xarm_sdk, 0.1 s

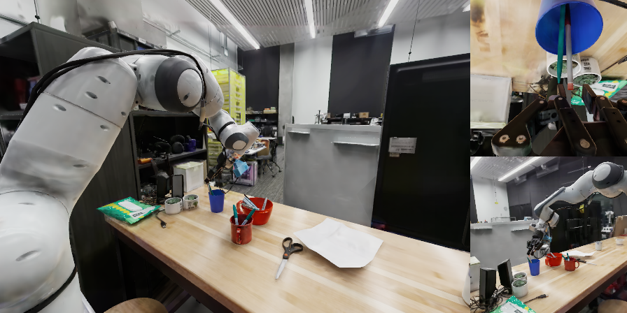R 629 185 159, -16 64 -75, -97 -24 0, 29. Camera -35 -407 447, 82 54 -19, 55 -84 -1
arm.set_servo_cartesian([629.5, 184.5, 159.2, 179.7, 41.0, -76.3])
arm.set_gripper_position(278)

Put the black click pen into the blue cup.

arm.set_servo_cartesian([624.2, 176.9, 156.2, 179.8, 39.8, -75.9])
arm.set_gripper_position(267)
